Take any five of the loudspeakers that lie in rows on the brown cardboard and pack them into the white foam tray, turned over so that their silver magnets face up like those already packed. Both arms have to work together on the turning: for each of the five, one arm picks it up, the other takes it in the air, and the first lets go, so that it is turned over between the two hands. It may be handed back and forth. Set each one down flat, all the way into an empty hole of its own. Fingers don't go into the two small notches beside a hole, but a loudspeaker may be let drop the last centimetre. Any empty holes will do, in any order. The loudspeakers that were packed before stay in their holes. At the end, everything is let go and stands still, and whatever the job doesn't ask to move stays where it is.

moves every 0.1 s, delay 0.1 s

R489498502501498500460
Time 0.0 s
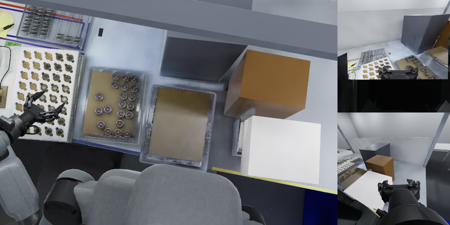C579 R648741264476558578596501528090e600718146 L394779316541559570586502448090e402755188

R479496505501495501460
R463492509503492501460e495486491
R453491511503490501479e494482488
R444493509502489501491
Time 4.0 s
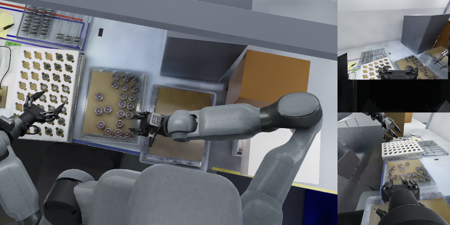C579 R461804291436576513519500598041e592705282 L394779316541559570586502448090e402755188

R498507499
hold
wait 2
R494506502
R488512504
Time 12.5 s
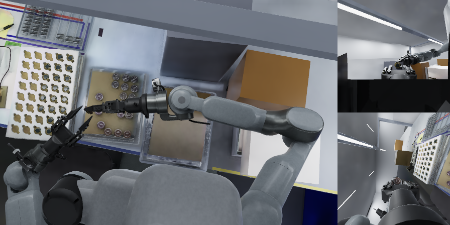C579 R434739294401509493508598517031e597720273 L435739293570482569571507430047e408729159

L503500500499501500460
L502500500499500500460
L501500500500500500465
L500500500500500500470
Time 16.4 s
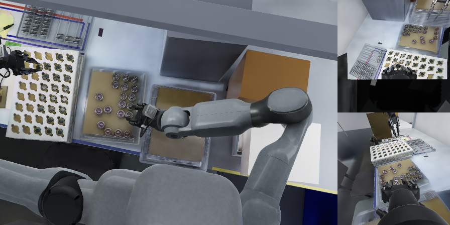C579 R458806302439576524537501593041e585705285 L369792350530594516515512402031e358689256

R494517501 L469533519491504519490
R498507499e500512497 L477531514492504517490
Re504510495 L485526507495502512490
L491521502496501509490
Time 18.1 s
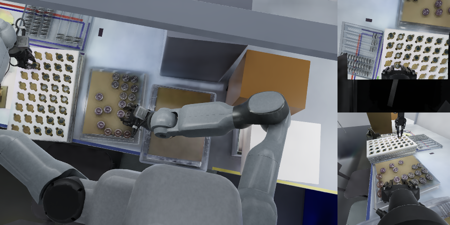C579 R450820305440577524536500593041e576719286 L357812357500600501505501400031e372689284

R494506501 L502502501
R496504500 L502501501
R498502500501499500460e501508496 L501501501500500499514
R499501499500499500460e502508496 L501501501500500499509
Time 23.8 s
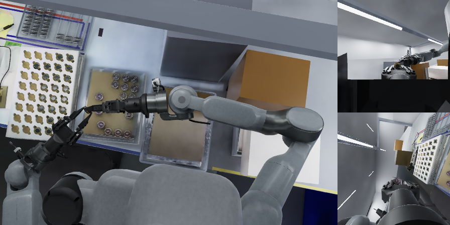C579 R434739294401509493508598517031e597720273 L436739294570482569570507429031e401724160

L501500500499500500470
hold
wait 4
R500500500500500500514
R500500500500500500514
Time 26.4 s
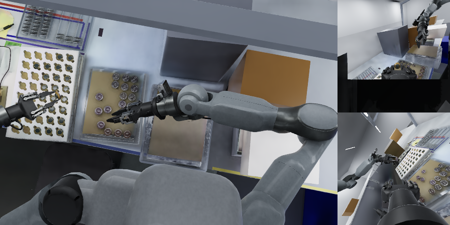C579 R449764290411544489526570566043e601707274 L399767315571552548544521413031e365711194

R509536490520492487500e492483511 L456533534489506523490
R509536489520492487500e490483512 L456533534489506524490
R510537488521492487500 L456534532488506524490
R509536487520492487500 L456534532488506524490
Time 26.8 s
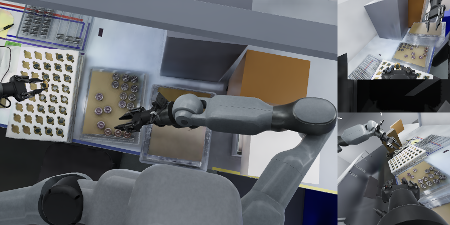C579 R453780287421562497529542586043e598702278 L382781328552579532529519406031e356701219

R509536487519491487500 L455534532489506524490
R506538488518492488500 L457535530489506523490
R504541489516493490500 L459535527489505523490
R499542489511494493500 L466535520490504521490
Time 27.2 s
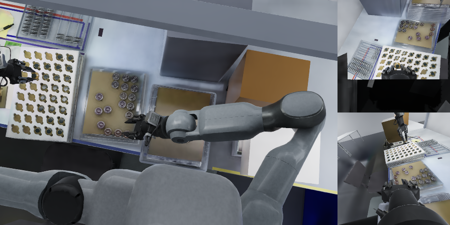C579 R456794285433573509524510597043e592702282 L365794341525596513514510402031e356692248

R496541491507496494500 L474534514491504518490
R494535497504498496500 L483529505493503514490
R492529497 L491523502496502510490
R495517500 L495513499498501505490
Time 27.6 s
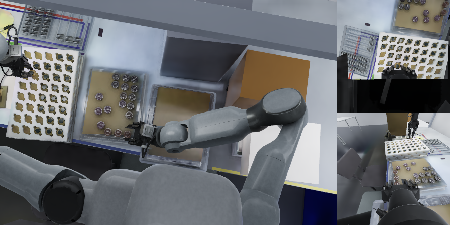C579 R455809283437577513519500598043e584708286 L357806346503600502508502400031e362689267

R499507500 L497505499
L498500500
hold
hold
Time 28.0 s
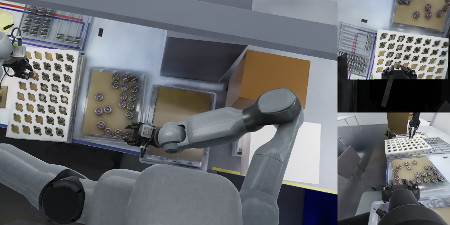C579 R454811282437577512519500598043e581710286 L356808346500600500507500400031e363689270

hold
R496506502 L499503500
R491511502 L500505500
R487516502 L500507500
R485518501e490524497 L500508500
R487517501e492525495 L500508500
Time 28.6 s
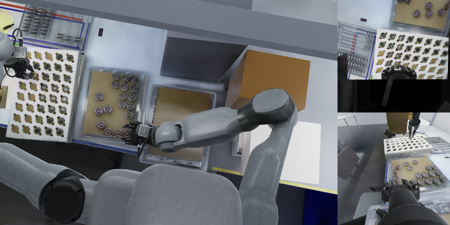C579 R451815284437577513519499598043e579713287 L356810346500600500507500400031e364689271

R487514499 L500507500
R490510501 L500505500
R492508500 L500504500
R494505500e499512495 L500503500
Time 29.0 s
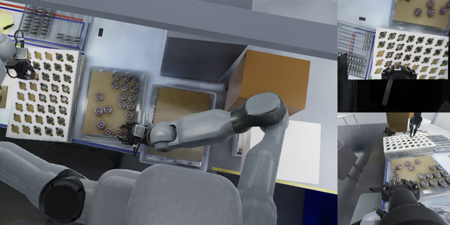C579 R447821284437577513519499598043e575721285 L356813346500600500507500400031e364690272

R496504499e501512494
R498502499499501501460 L500501501500500499514
R500501500500501501460 L500500501500500499509
R500500501500500500468 L499500500500500500507
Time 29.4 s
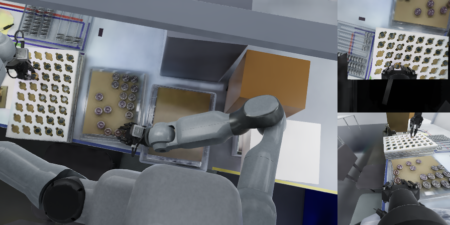C579 R445822284437576513519500598032e575724284 L356813346500600500507500400035e365690272

R501500500500500500470
R501500500500500500470
R500500500500500500470
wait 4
R500494500 L501494500
R500489500 L501488499
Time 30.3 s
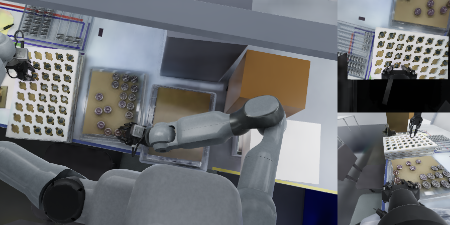C579 R445822284437576513519500598031e575724284 L356813346500600500507500400039e364690271

R499479502498501501490 L508478493502498495507
R499472503496502503490 L514473487504497491507
R497464505493503506490 L523468477507495486505
R496460505489505507490 L533466470509494482500
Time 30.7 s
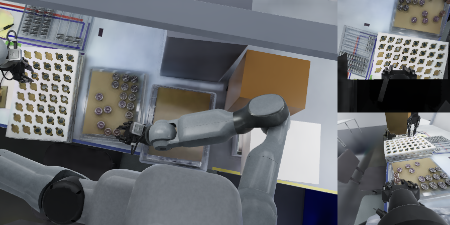C579 R445814284435575510521505598031e578721284 L360804342508600505511504401045e360690260

R495456508485507510490 L539465465510493478500
R494453509482507512490 L542464463511493476500
R495454512481508513490 L542463462512493476500
R495454514481509513490 L542464462511493476500
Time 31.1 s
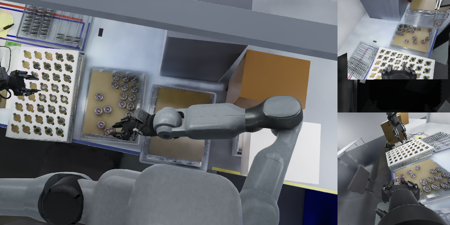C579 R442797284426567498526531591031e586717282 L374791328536591522524514404045e355698228

R495455513480509513490e516494492 L542463462511493476500
R495455511480509513490e513494494 L540463462511492477500
R495455512481509512490 L539464461511492477500
R495455511481509512490 L540464461512493477500
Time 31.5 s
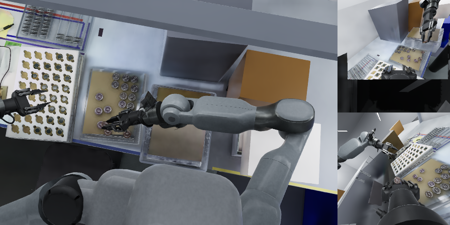C579 R439778287414551490528561574031e591716279 L390776313560569541541518411045e363710197

R494455510480508513490 L539465460511493477500
R494456509480508513490 L539464460511493477500
R494456510480508513490e506502494 L539464461511493477500
R494455508480508513490e506501495 L539465460511492477500
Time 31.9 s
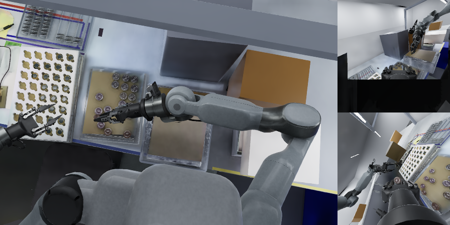C579 R436759290406531488522584549031e595718276 L405761298572538558557517419045e382717173

R495460508482508512490 L539466466511493477500
R496462507484507511490 L539468471511495477500e546496467
R496471503487505509490 L537471485511497480500e527495482
R497477503490504507490 L533477495510498483500
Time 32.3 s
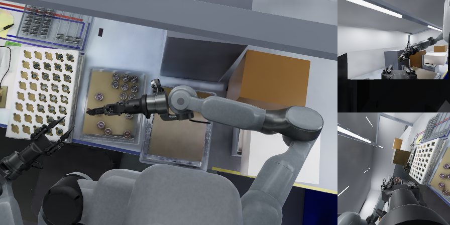C579 R434744293401514492511596525031e596720274 L420747286572503569568510428045e402720158

R499488501494502503490 L527482505509500487500
R500496500 L521487511508501490500e494509507
L511492508504501495500e490500505
L505499501
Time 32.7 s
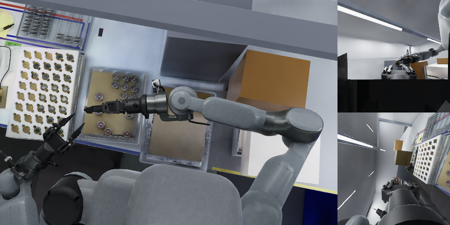C579 R433739294401509494508598517031e597721273 L429740288570483569571507430045e406723157

hold
hold
hold
L505499503
L509498507
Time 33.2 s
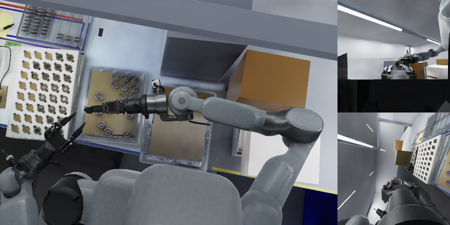C579 R433739294401509494508598517031e597721273 L430740289571483569570506429045e404723158

L513497509
L514496510
L512497509e492499504
L510497507e491497504
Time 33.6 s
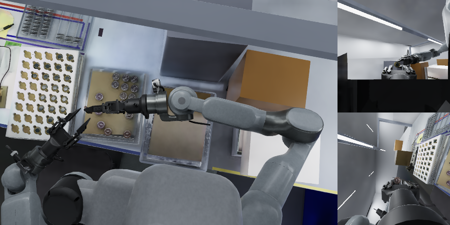C579 R433739294401509494508598517031e597721273 L434740292570483569571506429045e404724159

L507499503
L505499502
L503500501500500500460
L502500500501500500460
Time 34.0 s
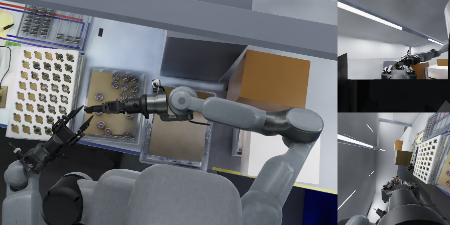C579 R433739294401509494508598517031e597721273 L436739294571483569570506429040e402724160

L501500500501500500466
L501500499500501500470
L501500499500501501470
L501500499500500501470
hold
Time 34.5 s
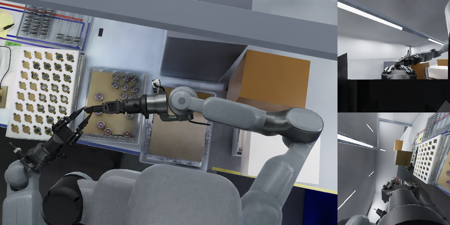C579 R434739294401509494508598517031e597721273 L436739294570482569571506430031e402724160

hold
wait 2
R500500501500500500514
R500500501500500500512
R500500501500500500510
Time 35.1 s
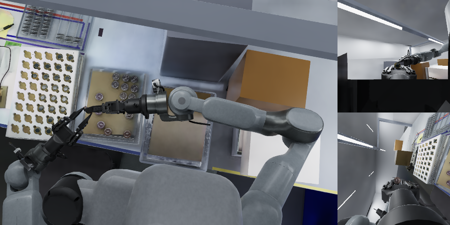C579 R434739294401509494508598517035e597721273 L436739294571483569570507429031e402724159

hold
hold
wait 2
R505499501 L494502498
R511498503 L490504494500501500490
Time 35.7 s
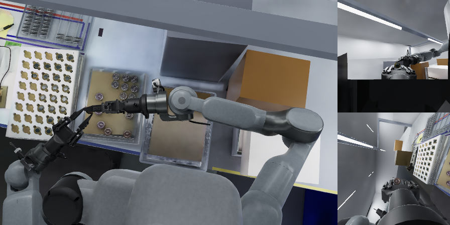C579 R434739294401509494508598517041e597721273 L436739294571483569570507429031e402724160

R517502506503499499500 L480511496498502505490
R521505507505498497500 L473516500496502510490
R522515508509497493500 L465522510493504516490
R522522508513495490500 L462528517491505519490
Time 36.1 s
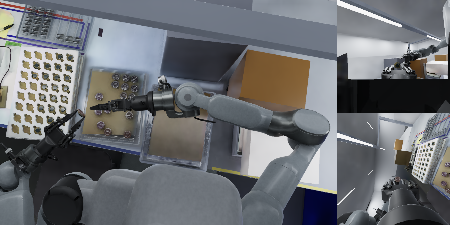C579 R440740295401513491510597522041e600718271 L428744293574492567568510427031e396721162

R520529507516493488500e503471508 L458531524490506523490
R518533507518492486500e500466512 L457533525489507524490
R517537505520491485500 L456532528490507524490
R516535504520490485500 L456533528490507524490e462488545
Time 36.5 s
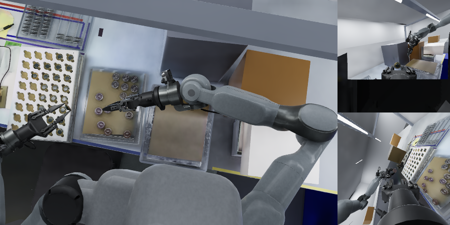C579 R447753297406532487522586546041e601708274 L412757302577526559556518419031e378715175

R516536503519491485500e492469513 L456533527489506524490e465487547
R515535503520491485500e490465514 L456531529489506524490
R516536502520490485500 L456531528489507524490
R515535501519490485500 L456531528489507524490
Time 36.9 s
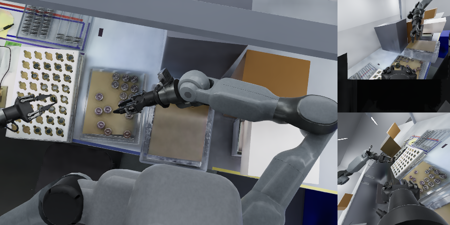C579 R454767299417554488530563571041e598697278 L394771312567560544541520411031e364709194

R515536501519490485500e485473512 L456532527489507524490
R515535500519490485500e482470514 L456532527489507524490
R516536501520490484500 L456532527489506524490
R515536500520490485500 L456532526489506524490
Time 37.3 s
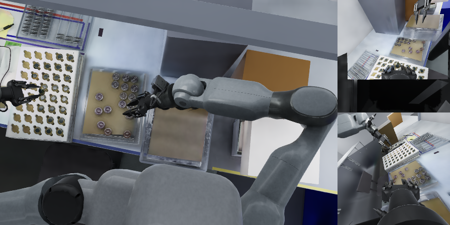C579 R460782301431572496530534589041e593689283 L377784323545585527525517405031e356700218

R511537498517490487500 L459533525489506523490
R509540497515491488500e474493515 L461534524489506522490
R504541499511494491500e473502515 L469534517490506520490
R501541497508495492500 L476533512492505518490
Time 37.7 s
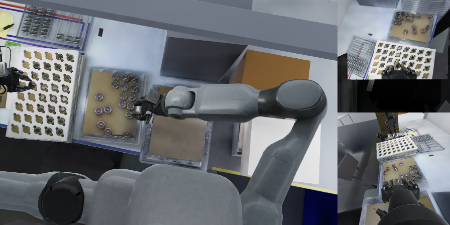C579 R465797303444582508523506597041e585686287 L361798332518598510512507401031e355693242

R497536498504497496500 L486528504494503513490
R494531496 L493522501495502510490
R497519498 L496512499497501505490
R499508498 L500504501
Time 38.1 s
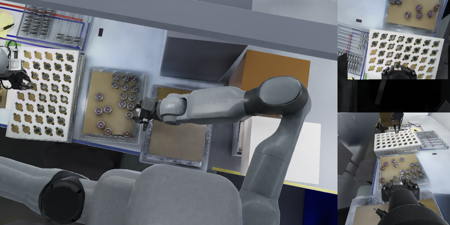C579 R464809303448585511520500598041e578691290 L356808334501600501507501400031e358691256

hold
Re502505499
Re503505499
hold
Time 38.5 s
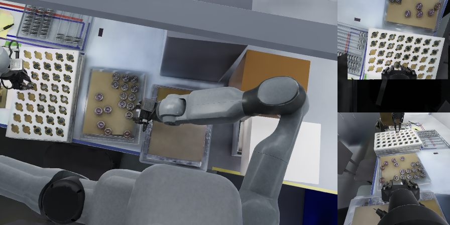C579 R463810303448585511519500598041e577692290 L355809334500600500507500400031e358691257

hold
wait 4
R497506500 L500502500
R493512499 L499505500
R489517498 L499507500
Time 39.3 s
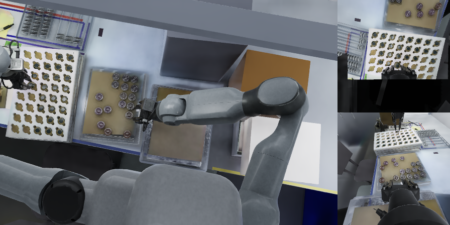C579 R463812303448585511520500598041e577694290 L356809335500600501507501400031e358691258

R488520498501499499500 L499508500
R489519499e491523501 L499508500
R489516500e494524499 L499507499
R491512500 L499505499
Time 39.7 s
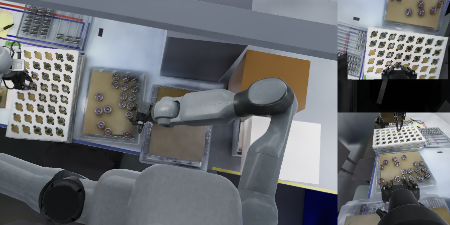C579 R459819303449585511519498598041e573700291 L355812335500600501507500400031e359691259

R493509500 L500504499
R495506499 L500503500
R496504500
R498502500500500500460e502507498 L499501500500500500514
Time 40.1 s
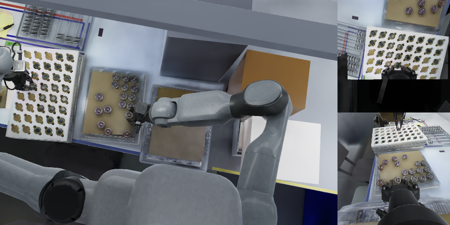C579 R457822303448585511519499598041e572705291 L355813335500600500507500400031e359691260

R499501500500500500460e503506498 L499500499500500500509
R499500499499500501470 L500500499500500500507
R500500500500500500470
R500500501500500500470
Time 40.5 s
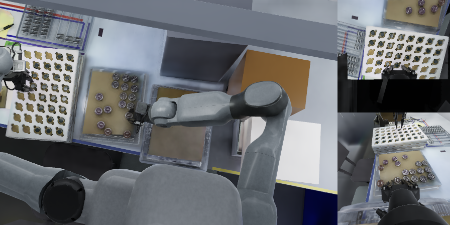C579 R457822303448585511519499598031e572706291 L355814335500600500507500400039e359691260

hold
hold
hold
hold
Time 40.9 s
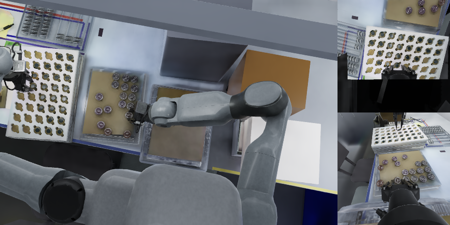C579 R457822303448585511519499598031e572706291 L355814335500600500507500400039e359691260

hold
R500495500 L500494500
R500489500 L501488499
R498479499498501501490 L507478495502498496507
R497472500497502503490 L514473490504497492507
R494464500493503506490 L523468482507495486505
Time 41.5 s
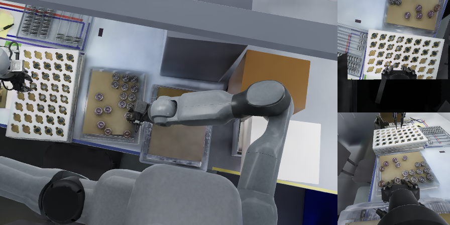C579 R456817302448585509519502598031e574704291 L357808333504600502509502400042e357691253

R493460498489505508490 L532466476509494481500
R490455500485507510490 L537465471510493478500
R488454499482508512490 L540464470511493477500
R488453501481508513490 L541464469512493476500
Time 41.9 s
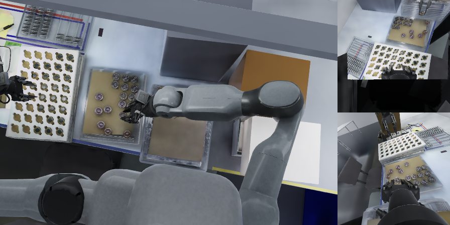C579 R453804299440580499524519595031e579700289 L367796324525596514518510402045e354696230

R489454501480509513490e512490495 L540464468511493476500
R488454501480509512490e509489496 L539464468511492477500
R488455501481508512490 L539464469511492477500
R488455499481508513490 L539464468511492477500
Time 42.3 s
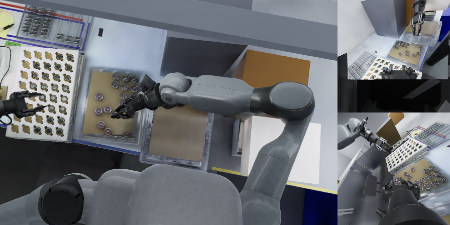C579 R446782297425563483528554579031e584698287 L386780311555575536537518409045e361705199

R488456498480509513490e508498496 L539464468511493477500
R488456497480509512490e506495497 L539465467511493477500
R488457498481508512490 L538466467511492477500
R488456497481507513490 L538466466511492477500
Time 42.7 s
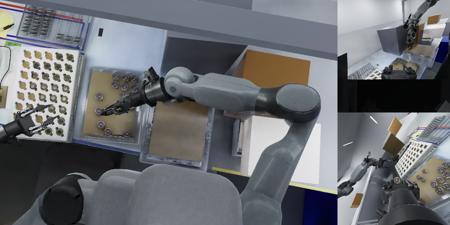C579 R441764296413543477524579556031e588698285 L401765298570546554553518417045e377713175

R487456495480507513490e505503496 L539465466511493477500
R488459495481507512490e504500498 L539467472511494477500
R490464494483506510490 L539468478511494477500
R492472495487505508490 L536471490511496480500e527500484
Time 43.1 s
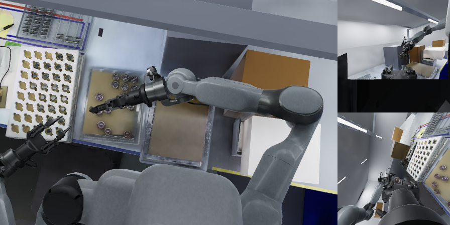C579 R435746295405521478514595530031e589699284 L416751286573512567566511426045e398718159

R494478496490504506490 L534475499511498483500e511500494
R497489498495502503490 L527483506509500487500
R499496499 L520488510507501490500
L510494508504501495500e495509506
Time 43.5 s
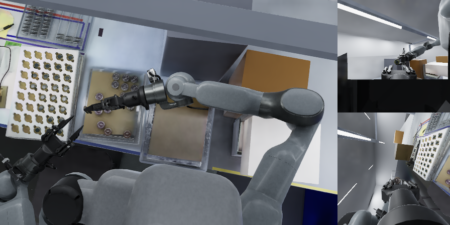C579 R433739294403512480508598518031e591701283 L428742287571486569570507429045e405720156

L504498503e495500503
hold
hold
hold
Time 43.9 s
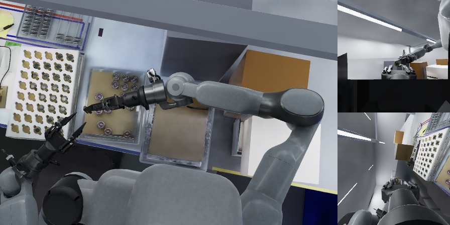C579 R433739294403511480508598518031e591701283 L430740288571482568570507429045e404722158

hold
L504499503
L508498507
L511497510
L512496511
L511497508
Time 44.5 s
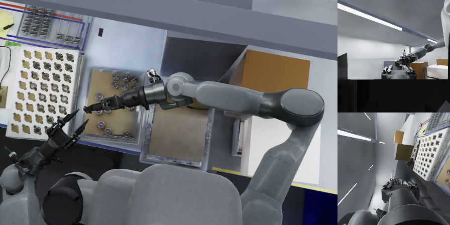C579 R433739293403512480508598518031e591701283 L432740291571483569570506429045e403723159

L509497506
L505498504e493497502
L504499503e493495502
L502500501500500501460
